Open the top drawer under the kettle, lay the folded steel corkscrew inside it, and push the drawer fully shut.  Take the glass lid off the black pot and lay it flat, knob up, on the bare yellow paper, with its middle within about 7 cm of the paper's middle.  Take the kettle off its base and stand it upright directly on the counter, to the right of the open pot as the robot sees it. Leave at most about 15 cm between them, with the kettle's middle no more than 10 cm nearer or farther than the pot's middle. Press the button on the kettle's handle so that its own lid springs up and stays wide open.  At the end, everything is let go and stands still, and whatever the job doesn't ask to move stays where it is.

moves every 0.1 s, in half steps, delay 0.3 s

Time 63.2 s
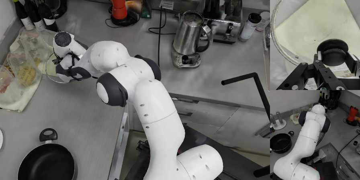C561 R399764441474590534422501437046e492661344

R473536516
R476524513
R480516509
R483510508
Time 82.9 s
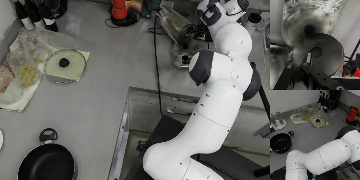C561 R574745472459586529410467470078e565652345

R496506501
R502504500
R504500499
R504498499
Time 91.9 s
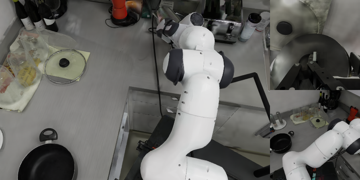C561 R550763480484588545402490485061e546653351

R480496443501504482490
R485494447500500486490
R493492452497498490490
R500492458497496492490
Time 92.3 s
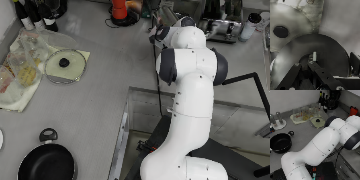C561 R547764478492587549401496491061e540650351

R506490460497494493490
R506490462497494493490
R505490464497492493490
R505490466497492493490
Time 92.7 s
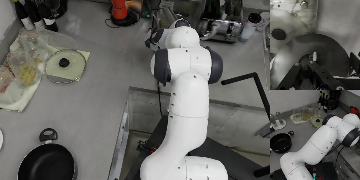C561 R545764476495587550400499493061e536649351

R506492473497492493490
R505494479497494493490
R504496486499494494490
R503498496
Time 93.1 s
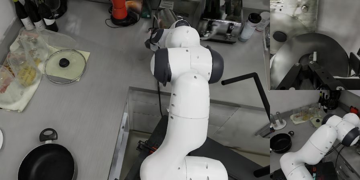C561 R545764474496587549400499493060e536647350

hold
R503500507
R503500508
R501500508
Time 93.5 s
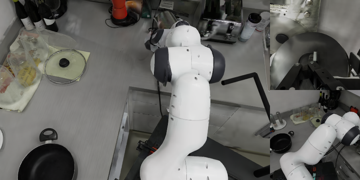C561 R545763471496588548400501490060e536644349

R501500508
R501500508
R501500508
R501500508
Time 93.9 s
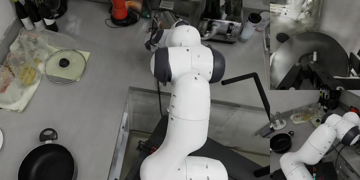C561 R545763471497588548401502489060e536644349

R501500506
R496502499500504500490
R489502492500508500490
R484504484500510498490
R479504477500512498490
R476504468498512498490
R475504464498512500490
R476504458496512499490
R479502452496510499490
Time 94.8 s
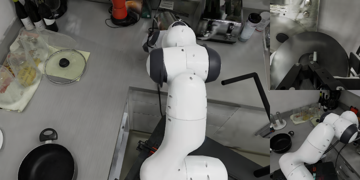C561 R544763470500587549400504493060e532644349

R481502449496510499490
R482502447496510501490
R484502445496510501490
R486500445496510501490
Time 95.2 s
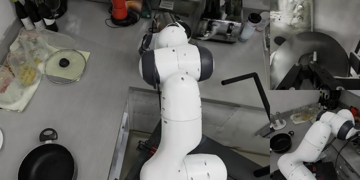C561 R541764468504587549400507496060e527644348

R488500446498510502490
R488500446498510502490
R492500446498512502490
R494500447498510502490
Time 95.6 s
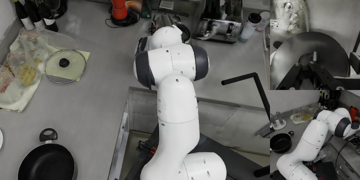C561 R538765463507587549400509498060e523642347

R492498444498510502490
R492498444498510502490
R497496453498510502490
R500496462497508504490
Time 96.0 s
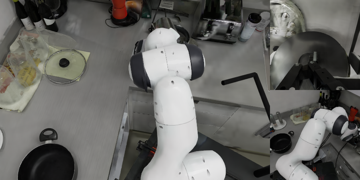C561 R536765459509587549400510501060e519640345

R504494470497506504490
R505494477497506504490
R505494479497506504490
R505494479497506504490
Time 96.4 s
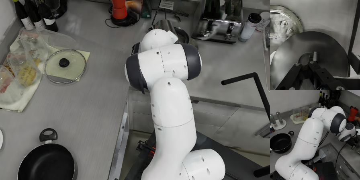C561 R534766456510587549401510503060e517639344

R507494481497506504490
R506496485
R507496491
R509500495
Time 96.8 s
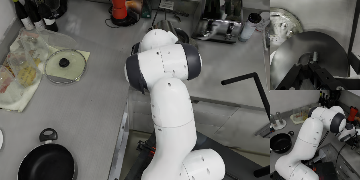C561 R534766454510587548401510504060e517638343

R508502499
R508502501
R506504501
R506504503
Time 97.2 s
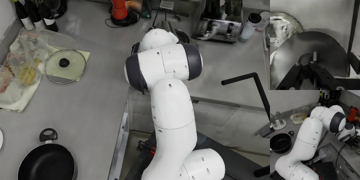C561 R534765453510587548401509505060e517637342

R506504503
R506504503
R506504503
R506504503
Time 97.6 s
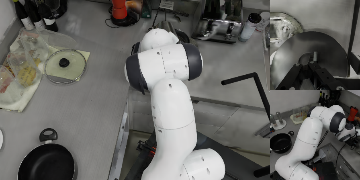C561 R534765453510588547400509505060e517637342

R503502505
R503502505
R501506494
R498508484502502498490
R498510475
R495510467503502496490
R489510462505502497490
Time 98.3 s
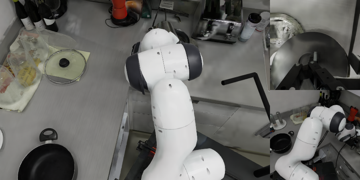C561 R535765452510588547401509505059e517637342

R488510458505504497490
R489510454505504497490
R489508452503504496490
R491508450
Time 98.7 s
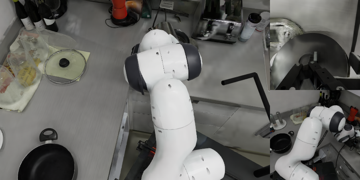C561 R535766449511587547401510506059e516637342

R491506448
R492506446502504500490
R492508444502506502490
R490508442504506503490
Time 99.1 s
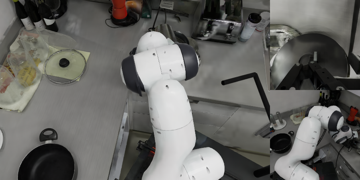C561 R534768445513587548401512506059e514636341

R490510442503506505490
R491510440501506504490
R492510442501506506490
R494510443501506506490
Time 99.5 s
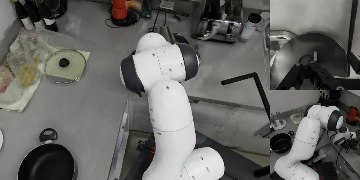C561 R533768441514586549401513506059e513635340

R494510443501506508490
R496506447503506510490
R495502449502508514490
R496500459500506512490
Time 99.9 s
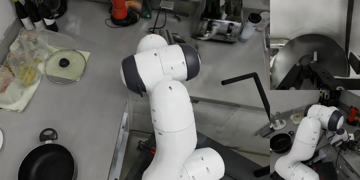C561 R532770435514586550401513507059e515634340

R495502465501504510490
R494502473501504506490
R493502477501504506490
R493504481501504506490
